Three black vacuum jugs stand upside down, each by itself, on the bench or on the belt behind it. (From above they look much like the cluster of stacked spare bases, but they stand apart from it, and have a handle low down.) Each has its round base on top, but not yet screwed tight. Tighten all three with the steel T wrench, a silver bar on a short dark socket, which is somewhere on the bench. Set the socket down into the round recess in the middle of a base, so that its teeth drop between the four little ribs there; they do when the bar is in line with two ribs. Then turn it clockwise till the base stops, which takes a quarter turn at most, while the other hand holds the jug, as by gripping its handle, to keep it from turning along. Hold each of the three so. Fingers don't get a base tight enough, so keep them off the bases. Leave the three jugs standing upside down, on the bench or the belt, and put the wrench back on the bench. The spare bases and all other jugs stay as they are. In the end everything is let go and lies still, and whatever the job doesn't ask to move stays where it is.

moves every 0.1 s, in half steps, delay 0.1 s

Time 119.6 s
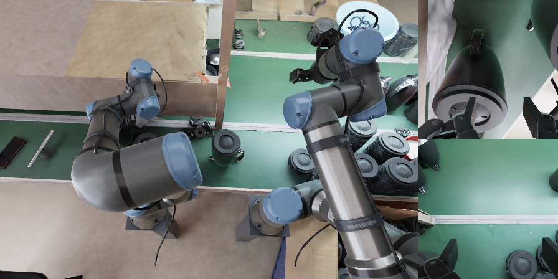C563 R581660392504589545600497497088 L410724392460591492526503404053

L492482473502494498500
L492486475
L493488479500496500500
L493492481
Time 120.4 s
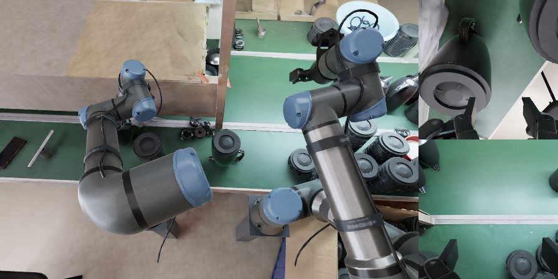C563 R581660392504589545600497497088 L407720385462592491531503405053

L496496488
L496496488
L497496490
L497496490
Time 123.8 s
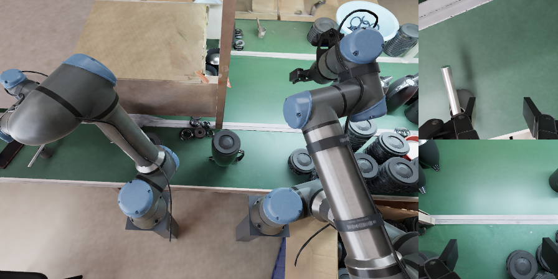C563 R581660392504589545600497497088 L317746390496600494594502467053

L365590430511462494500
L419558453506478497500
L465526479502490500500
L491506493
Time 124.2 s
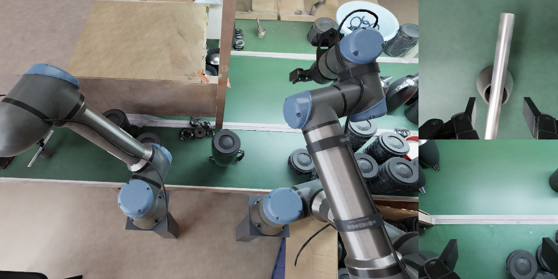C563 R581660392504589545600497497088 L295761379500600500599500488053

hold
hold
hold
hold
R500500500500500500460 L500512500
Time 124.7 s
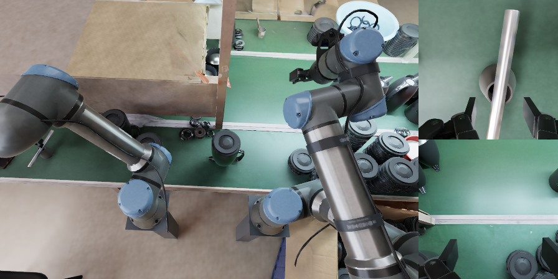C563 R581660392504589545600497497088 L294762378500600500599500488053

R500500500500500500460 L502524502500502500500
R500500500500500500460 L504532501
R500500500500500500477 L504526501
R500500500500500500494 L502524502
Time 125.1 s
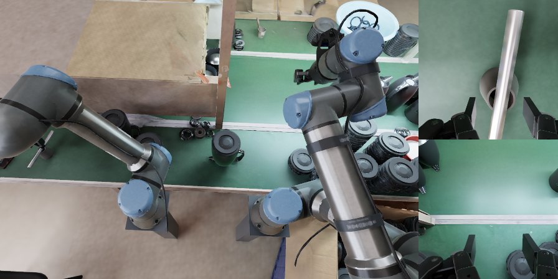C563 R581660392504589545600497497050 L294765378500600500599500487053

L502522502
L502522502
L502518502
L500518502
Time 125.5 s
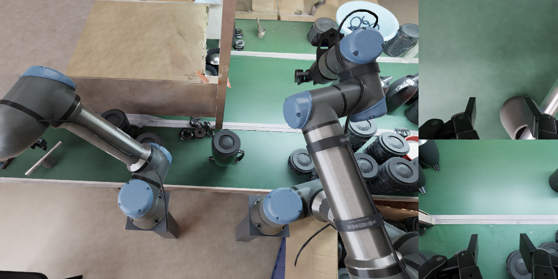C563 R581660392504589545600497497047 L294769378500600500599500487053

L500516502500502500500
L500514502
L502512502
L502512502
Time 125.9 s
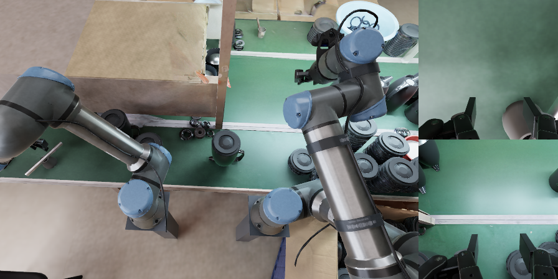C563 R581660392504589545600497497047 L294772378500600500599500487053

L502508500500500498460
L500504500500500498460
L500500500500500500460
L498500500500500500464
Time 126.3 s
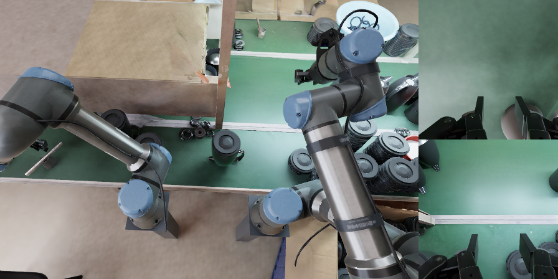C563 R581660392504589545600497497047 L295773378501600500599499487029

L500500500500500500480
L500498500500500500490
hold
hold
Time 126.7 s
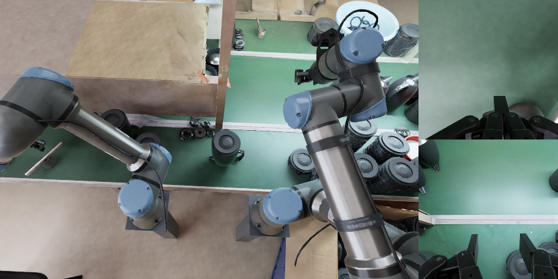C563 R581660392504589545600497497047 L294773378500600500599500487001

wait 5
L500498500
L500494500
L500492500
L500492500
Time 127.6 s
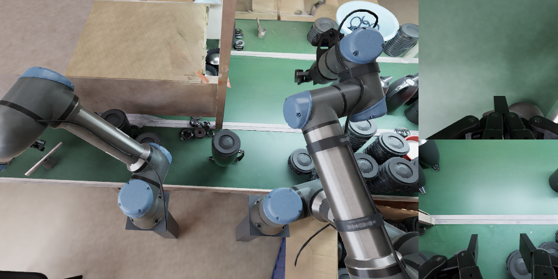C563 R581660392504589545600497497047 L295772378500600500599500487001

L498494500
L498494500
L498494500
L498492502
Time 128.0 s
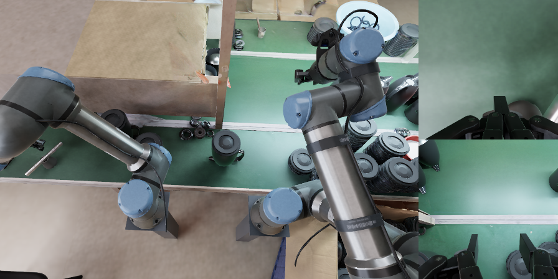C563 R581660392504589545600497497047 L295771378500600500599500487001

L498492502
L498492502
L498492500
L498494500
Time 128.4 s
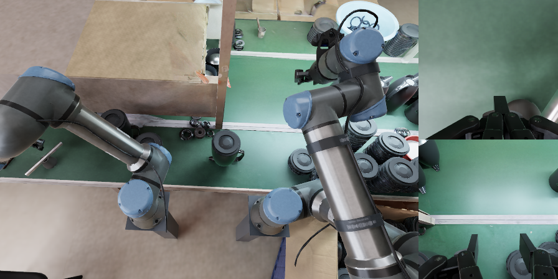C563 R581660392504589545600497497047 L295770378500600500599500487001

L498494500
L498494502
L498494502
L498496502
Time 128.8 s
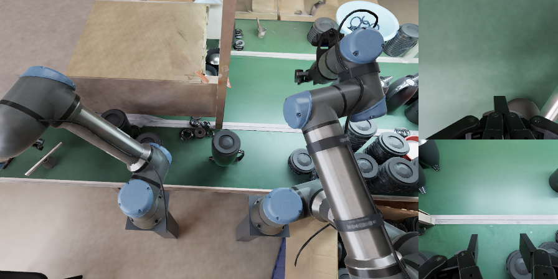C563 R581660392504589545600497497047 L295769378500600500599500487001

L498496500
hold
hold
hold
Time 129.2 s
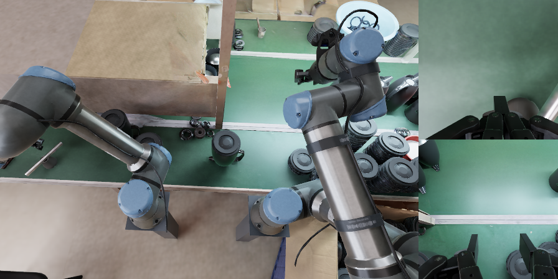C563 R581660392504589545600497497047 L295769378500600500599500487001

hold
hold
L503492493500506500526
L506482489500512500526
L510474482500518500525
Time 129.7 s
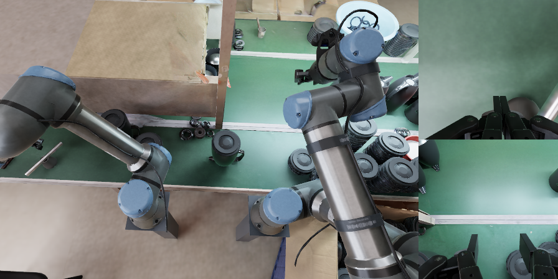C563 R581660392504589545600497497047 L295768378500600500599500485008

L512476482500516500512
L513486480500516500531
L515496480500514500531
L513500478500512500531
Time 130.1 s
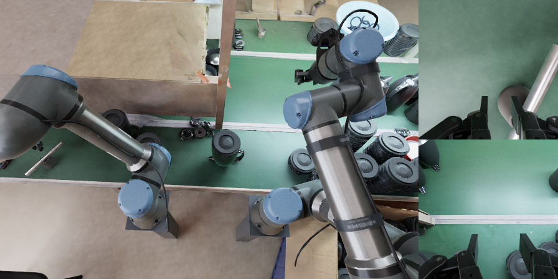C563 R581660392504589545600497497047 L296764375500600500597500475032

L511500480500510500521
L510500482500510498509
L510500484500510498500
L510500486500508500500
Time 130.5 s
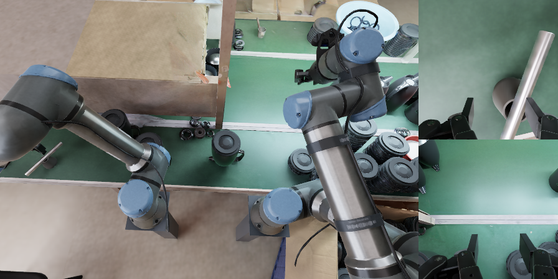C563 R581660392504589545600497497047 L298764372500600500595500468058

L510502486500508500500
L508504489500506500500
L506504487500506500500
L506504489500506500500
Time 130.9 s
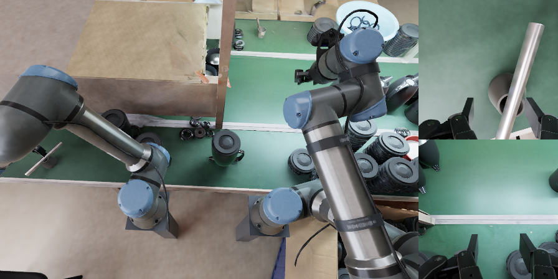C563 R581660392504589545600497497047 L300764370500600500593500463058

L505502489
L505502491500504500500
L505502493500504500500
L505504493
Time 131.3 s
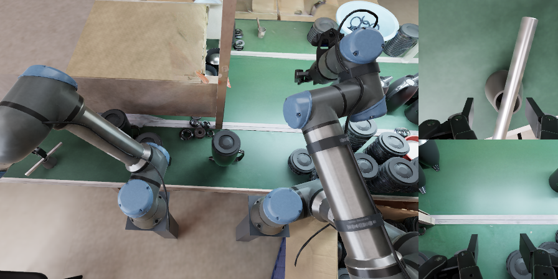C563 R581660392504589545600497497047 L300764368500600500592500461058

L505504493500504500500
L505502493
L505502493500504500500
L503502493
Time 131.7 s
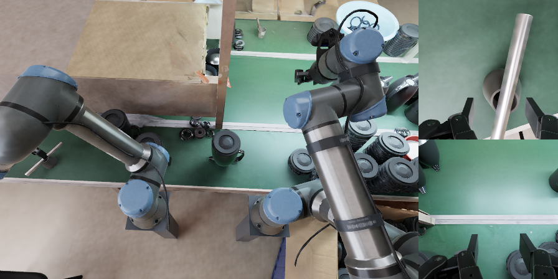C563 R581660392504589545600497497047 L301765367500600500591500458058

L503502493
L503502495500502500500
L505502495
L505502493500504500500
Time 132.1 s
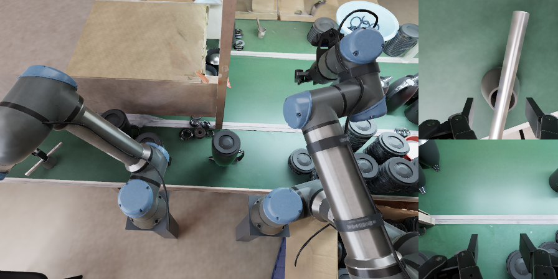C563 R581660392504589545600497497047 L301765366500600500590500457058

L503502493
L503502493500504500500
L503502495
L503502495
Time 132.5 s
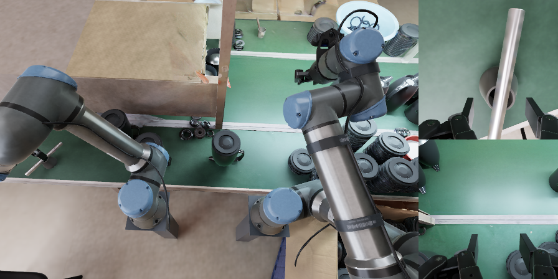C563 R581660392504589545600497497047 L302765365500600500589500455058

hold
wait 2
L502510500500502500495
L502518500500502500495
L502526500
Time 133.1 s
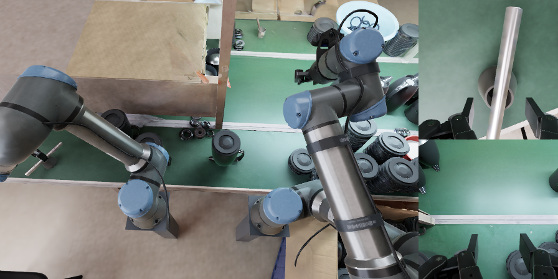C563 R581660392504589545600497497047 L302766365499600500589500455055

L502526500
L502524500500502498500
L502520500
L502520500
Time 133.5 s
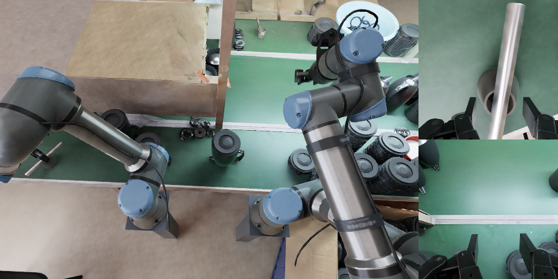C563 R581660392504589545600497497047 L302769365500600500589500454053

L500516500
L502516500
L502516500500502500500
L502512500
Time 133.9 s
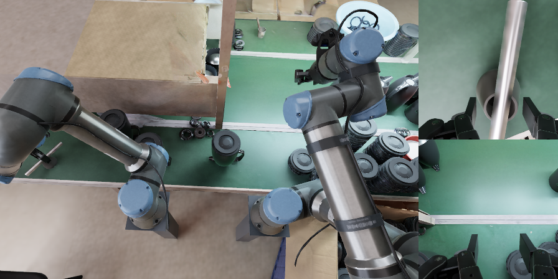C563 R581660392504589545600497497047 L302772365500600500588500453053

L502508500500502500460
L502504500500500498460
L502504500500500498460
L500504502500500498460
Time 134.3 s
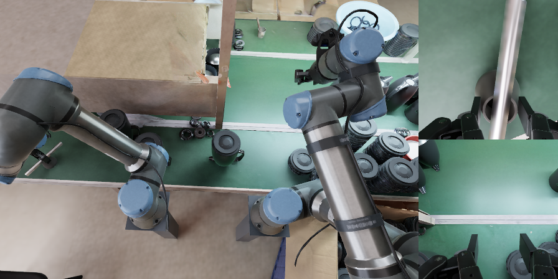C563 R581660392504589545600497497047 L302772365500600500588500453043

L500504502500500500460
L500504502500500500460
hold
L500500500
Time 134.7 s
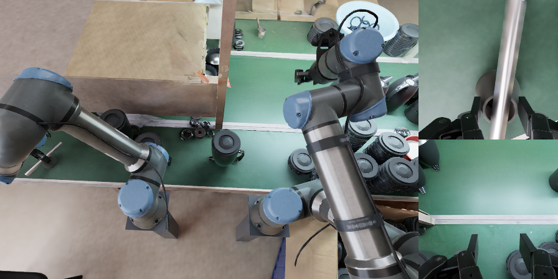C563 R581660392504589545600497497047 L303772365500600500588500453043

L500500500
hold
hold
hold
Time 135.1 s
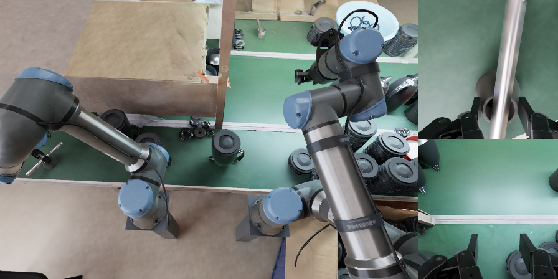C563 R581660392504589545600497497047 L303773365500600500588500453043

hold
L500486500
L500474500
L500470500
L498482500
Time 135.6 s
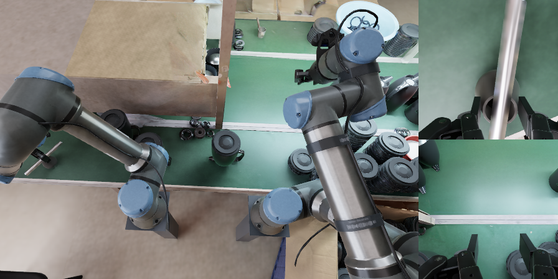C563 R581660392504589545600497497047 L303770365500600500588500453043

L496492501
L496498501
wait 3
L505490507
L525464523500494500490
L557428546500486500490
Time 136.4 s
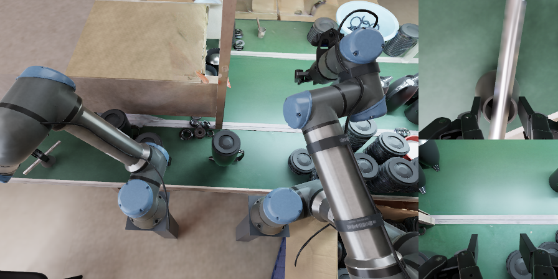C563 R581660392504589545600497497047 L303767366500600500588500453043

L592394564500480500490
L622374573500476500490
L648362572500472500490
L669362565500468500490
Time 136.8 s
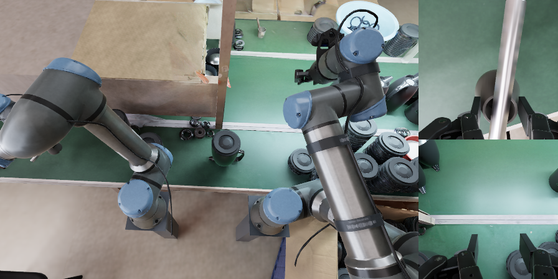C563 R581660392504589545600497497047 L320748377500600500594500465043

L679368551500468500490
L681382537500470500490
L671400520500472500490
L650422507500476500490
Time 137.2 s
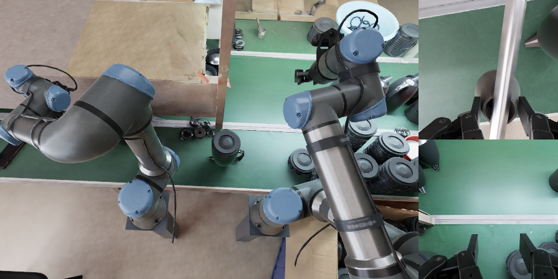C563 R581660392504589545600497497047 L352725386500600500599500484043

L617444499500482500490
L572468498498490500490
L532486497
L508498499
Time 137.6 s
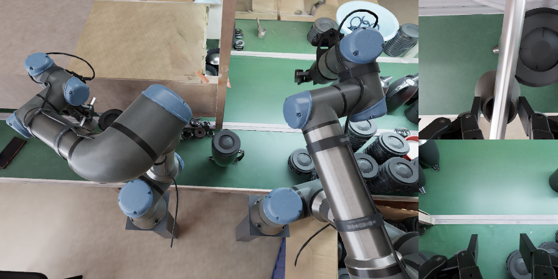C563 R581660392504589545600497497047 L371715386500600500600500494043

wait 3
R490504501500500502500
R462512503497500510500
R420524505495500523500
R377536503491500536500
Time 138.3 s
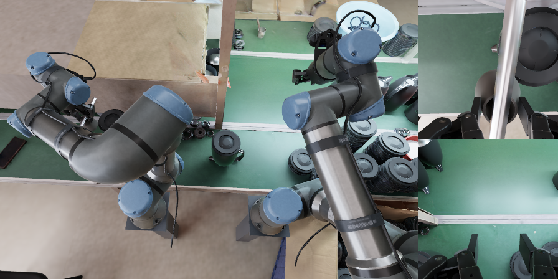C563 R577661393501589545600501497047 L372715386500600499600500494043

R344546494486502544500
R321548479479502550500
R308548461471502551500
R306544441463502550500
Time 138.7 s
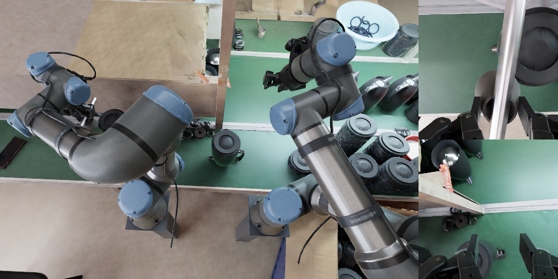C563 R549668391476590536596528495047 L372715386500600499600500494043

R311540422458502546500
R325534408454502543500
R346526399452500535500
R370520399453498527500
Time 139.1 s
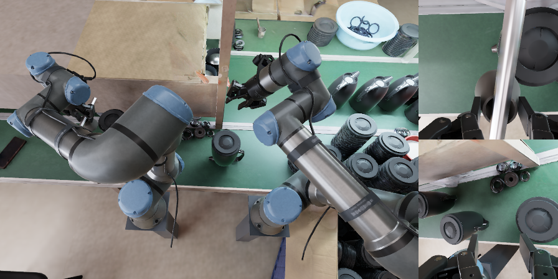C563 R516675377450586513584551483047 L372715386500600499600500494043

R398514408460498520500
R427510426467498513500
R457506452479498507500
R483502478490498503500
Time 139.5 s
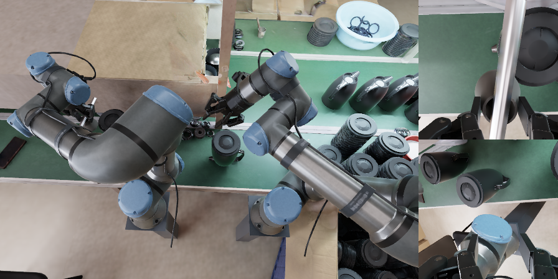C563 R498677361440580492578556471047 L372715386500600499600500494043

R495502495
hold
hold
hold
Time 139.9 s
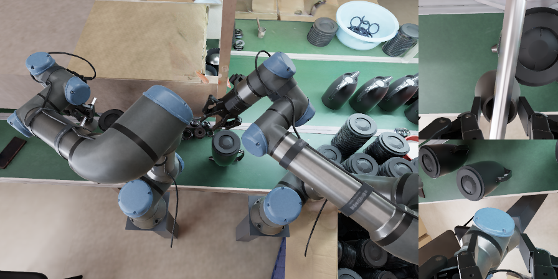C563 R497677360439579490577556470047 L372715386500600499600500494043

R495502505498502498500
R480504517496506499500
R456508535491514495500
R433512554485520494500
R409524570479526493500
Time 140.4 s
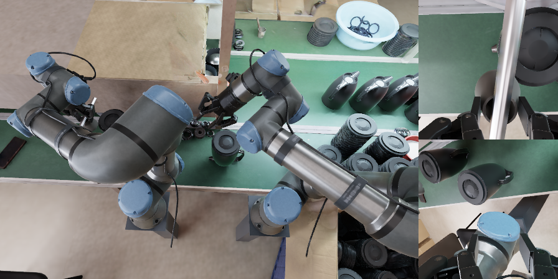C563 R492679364440579490576553463047 L372715386500600499600500494043

R390538580477530491500
R371556587474534490500
R359574591472538488500
R352596592470542488500
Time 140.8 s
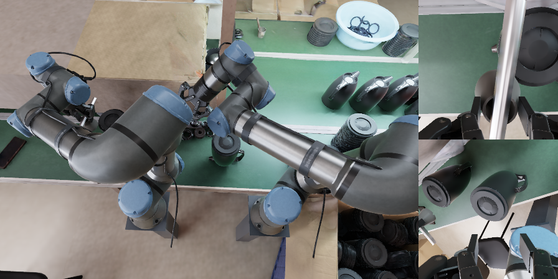C563 R472687378443581489570541441047 L372715386500600499600500494043

R347616587472542488500
R348636580472544488500
R352652570472542488500
R365662558472542488500
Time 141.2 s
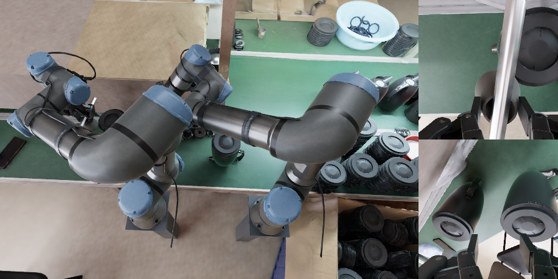C563 R444708394446584489553524419047 L372715386500600499600500494043

R379664546476538489500
R396660533478536489500
R413650525482532490500
R432628516485526492500
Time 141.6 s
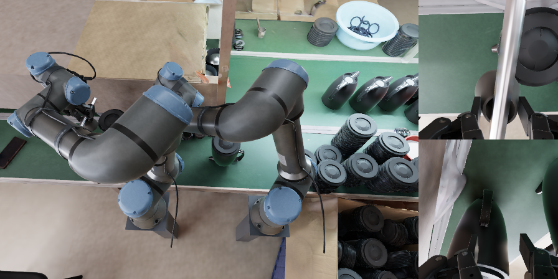C563 R423738402450586489532507406047 L372715386500600499600500494043

R453598509489520495500
R472560504493512497500
R488526500498506498500
R496506501
